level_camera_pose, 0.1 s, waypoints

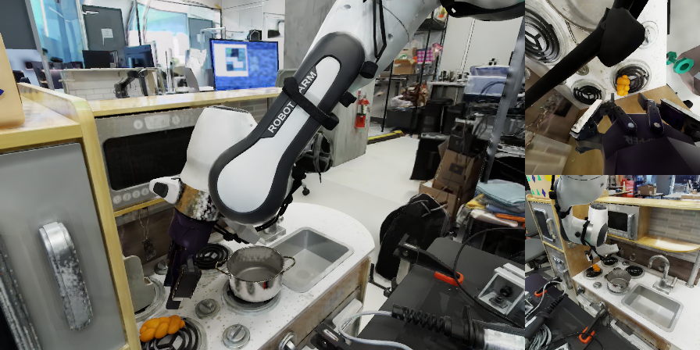R -164 388 424, -32 94 -12, 36 1 -93, 58. Camera 489, 0 35 94, 100 0 0
R459597356468594488536501407058

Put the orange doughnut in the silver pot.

R455609354468594489535501406058
